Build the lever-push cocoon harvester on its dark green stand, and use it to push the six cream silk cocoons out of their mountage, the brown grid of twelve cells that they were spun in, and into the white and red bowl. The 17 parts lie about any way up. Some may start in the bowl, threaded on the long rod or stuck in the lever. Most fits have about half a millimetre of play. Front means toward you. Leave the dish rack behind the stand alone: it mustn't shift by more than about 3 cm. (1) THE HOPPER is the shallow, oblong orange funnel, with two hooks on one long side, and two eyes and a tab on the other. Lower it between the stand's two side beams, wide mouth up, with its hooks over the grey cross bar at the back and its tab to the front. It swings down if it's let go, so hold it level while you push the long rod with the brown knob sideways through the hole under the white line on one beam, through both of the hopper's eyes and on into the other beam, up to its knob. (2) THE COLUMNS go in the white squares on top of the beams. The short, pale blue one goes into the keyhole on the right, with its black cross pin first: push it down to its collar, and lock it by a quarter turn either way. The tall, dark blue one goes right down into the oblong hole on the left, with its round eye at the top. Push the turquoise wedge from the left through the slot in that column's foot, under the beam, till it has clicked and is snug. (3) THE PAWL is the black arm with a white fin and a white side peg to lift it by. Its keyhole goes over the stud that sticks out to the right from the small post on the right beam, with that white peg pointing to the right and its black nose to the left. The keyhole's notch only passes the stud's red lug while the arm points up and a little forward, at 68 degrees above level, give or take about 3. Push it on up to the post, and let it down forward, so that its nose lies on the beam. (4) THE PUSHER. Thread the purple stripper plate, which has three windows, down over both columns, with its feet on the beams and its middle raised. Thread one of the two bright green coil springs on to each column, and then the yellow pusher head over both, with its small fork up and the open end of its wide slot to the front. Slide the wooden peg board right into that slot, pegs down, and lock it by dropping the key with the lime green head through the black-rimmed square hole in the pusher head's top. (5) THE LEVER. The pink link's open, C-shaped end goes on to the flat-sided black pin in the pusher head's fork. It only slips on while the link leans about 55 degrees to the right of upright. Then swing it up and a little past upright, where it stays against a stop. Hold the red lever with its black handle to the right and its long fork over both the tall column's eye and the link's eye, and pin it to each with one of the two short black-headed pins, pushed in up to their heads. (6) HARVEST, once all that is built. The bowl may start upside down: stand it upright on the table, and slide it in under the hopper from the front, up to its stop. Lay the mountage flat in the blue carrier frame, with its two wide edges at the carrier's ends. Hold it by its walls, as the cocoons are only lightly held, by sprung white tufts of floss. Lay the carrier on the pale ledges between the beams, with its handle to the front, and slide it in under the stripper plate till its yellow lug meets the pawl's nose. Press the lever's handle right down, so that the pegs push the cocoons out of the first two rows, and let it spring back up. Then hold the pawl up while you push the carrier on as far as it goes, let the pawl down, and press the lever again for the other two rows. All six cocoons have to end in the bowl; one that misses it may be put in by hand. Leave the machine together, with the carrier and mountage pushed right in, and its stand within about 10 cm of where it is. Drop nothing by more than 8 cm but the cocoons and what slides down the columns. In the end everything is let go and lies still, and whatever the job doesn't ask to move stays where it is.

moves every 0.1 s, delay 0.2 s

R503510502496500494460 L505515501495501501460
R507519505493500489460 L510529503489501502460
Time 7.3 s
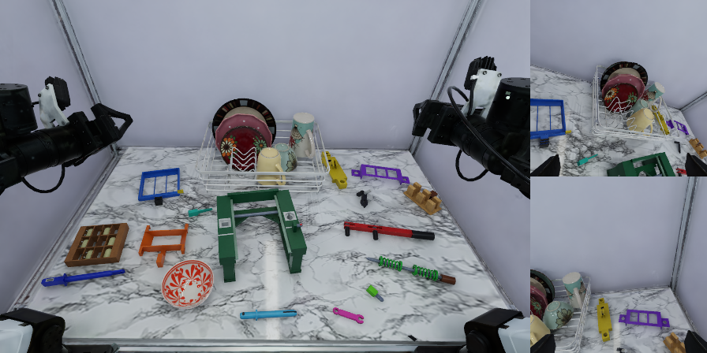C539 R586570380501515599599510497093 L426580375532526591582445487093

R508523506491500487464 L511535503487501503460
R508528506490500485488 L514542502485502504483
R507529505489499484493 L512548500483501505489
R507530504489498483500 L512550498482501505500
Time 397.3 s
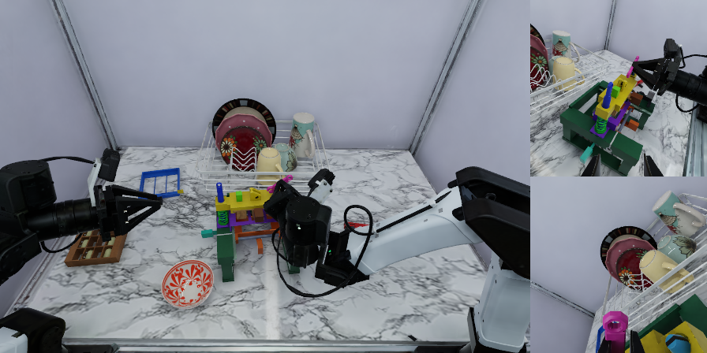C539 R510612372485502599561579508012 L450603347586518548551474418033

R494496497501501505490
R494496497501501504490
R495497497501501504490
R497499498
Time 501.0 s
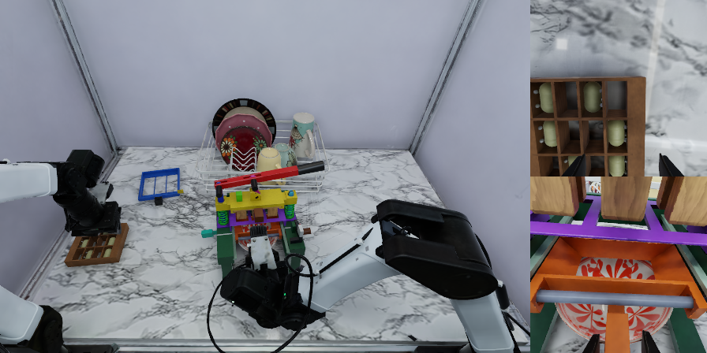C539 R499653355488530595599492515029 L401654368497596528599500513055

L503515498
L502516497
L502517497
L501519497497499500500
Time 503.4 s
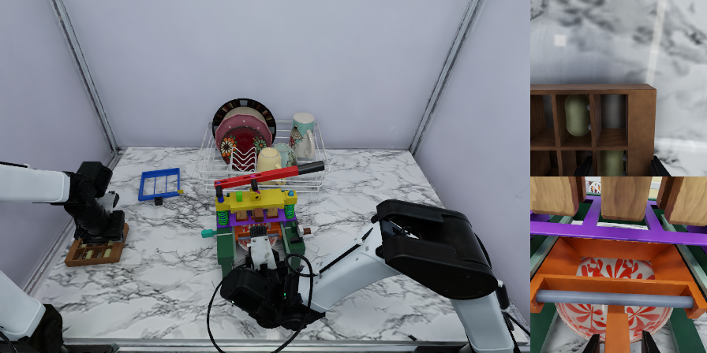C539 R499653355488530595599492515029 L402663369497597526599500514040

L500500499500500500462
L500500499500500500462
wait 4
R499500492 L500491499
R499501484499499501500 L500482499
R501501476 L501468505499504500490
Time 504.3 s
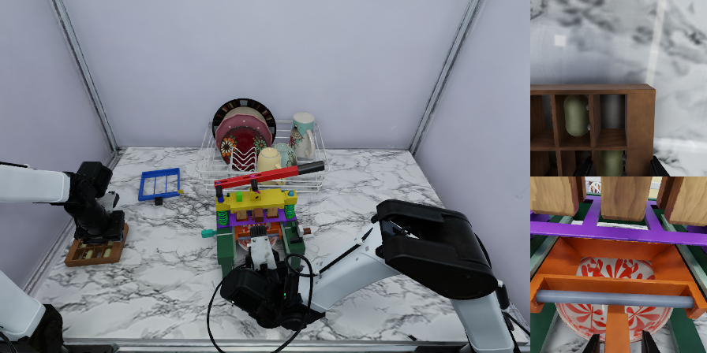C539 R499653355488530595599492515029 L402663369497597526599500514040

R503501469 L502455512500508500490
R500499469 L503452520501509500490
R501497464 L505458529501516500490
R503494461 L508467531498522500490
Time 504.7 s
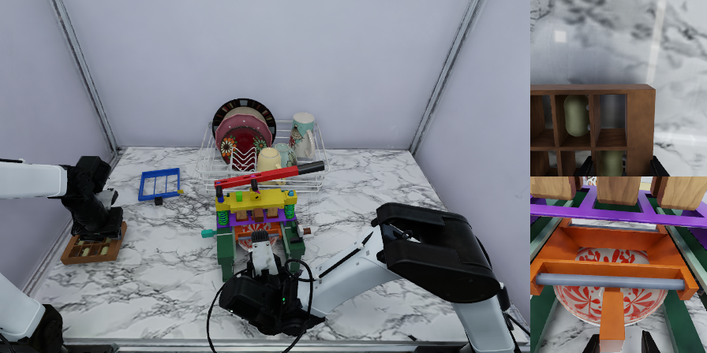C539 R500654351490531595599491514029 L402657369497597523599500512040

R503478467 L511475536497528501490
R504462474499499502500 L513480538496531501490
R504462486 L511485525497524500490
R506450497498501504500 L510485521498522499490
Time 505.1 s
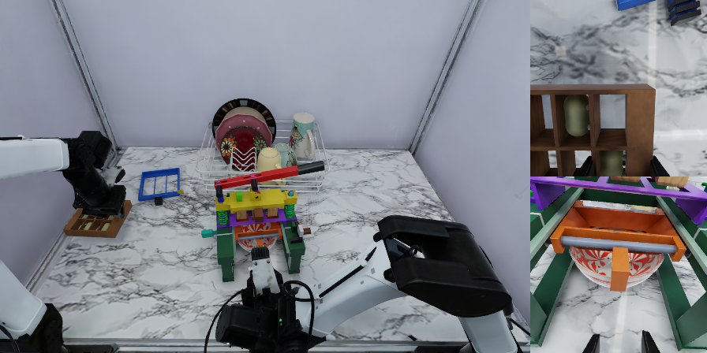C539 R501654341489532594598488515029 L403648381500597523600502492040

R506446501497501505500 L509486519498521499490
R508443505497501504500 L510485525499522499490
R506453503497500504500 L508487522500518498490
R509455505495499504500 L509488520500518498490
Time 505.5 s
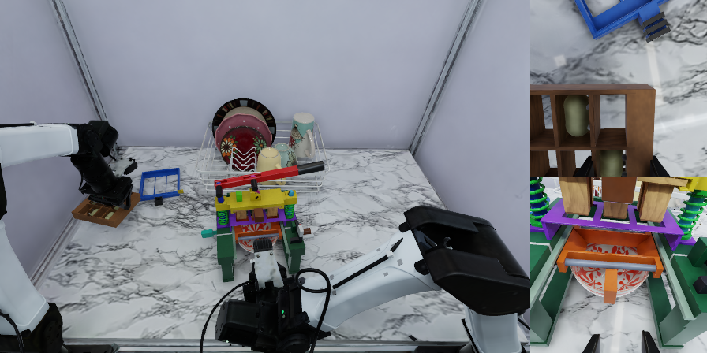C539 R502642342491532594599490513029 L405646387503598520597502475040

R511457504493499502500 L509487519499519498490
R513453505492498502500 L510486525500521498490
R508460502493498502500 L509488520500517498490
R511461502492497502500 L509489518500518498490
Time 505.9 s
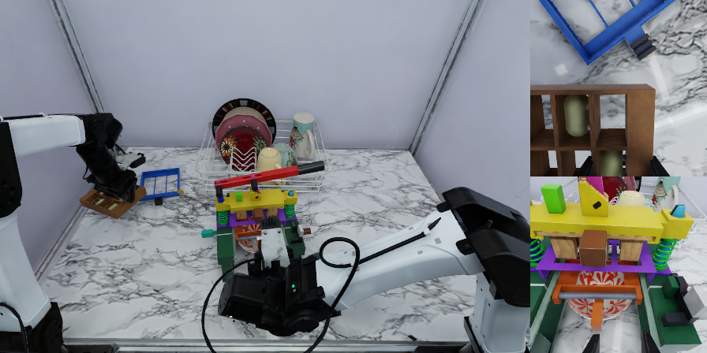C539 R505632345492533594599492511029 L406645392506598518593501463040

R514463503491496501500 L510490517499519498490
R518459505490496501500 L511489523500522497490
R514464503491497502500 L510490518501517497490
R514462502491496503500 L510491515500518497490
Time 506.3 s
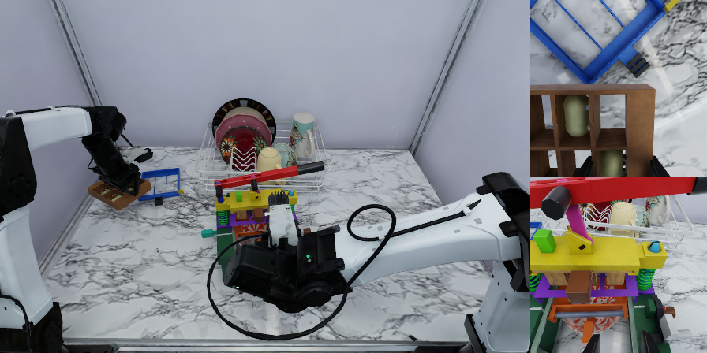C539 R509622348494537593599493510029 L408644398508598516586501450040

R517466501490496502500 L510491514500519497490
R522464504488496502500 L511490521501521496490
R518468502490496503500 L510492516501517496490
R519466501490495504500 L511493513500518496490
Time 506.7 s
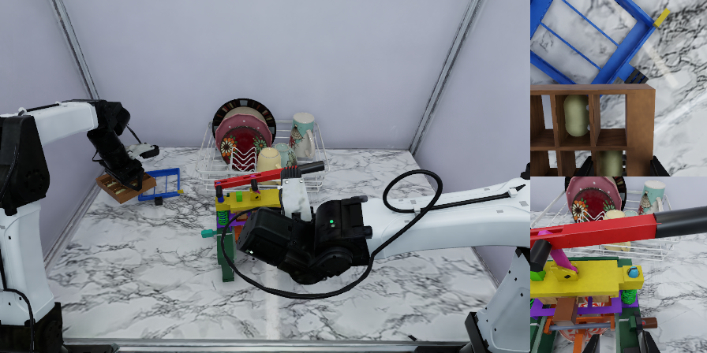C539 R514612351494542590600495509029 L409644403511598515578501438040

R521469499489494503500 L511493512500519496490
R525466501487494504500 L512492518501521496490
R520471499489495504500 L511493513501517496490
R522471497489494505500 L511495511501518496490
